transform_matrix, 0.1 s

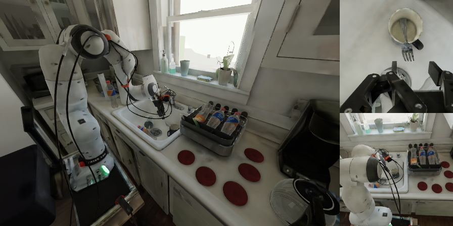R 520 29 17, 20 -22 -96, -75 -66 -1, 51. Camera 0 -594 563, 58 61 -54, 73 -69 0
matrix: 0.633 -0.748 0.200 0.520 -0.716 -0.663 -0.217 0.029 0.295 -0.005 -0.955 0.017; gripper: 0.051

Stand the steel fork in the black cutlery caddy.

matrix: 0.649 -0.731 0.212 0.525 -0.698 -0.683 -0.217 0.021 0.303 -0.007 -0.953 -0.008; gripper: 0.052
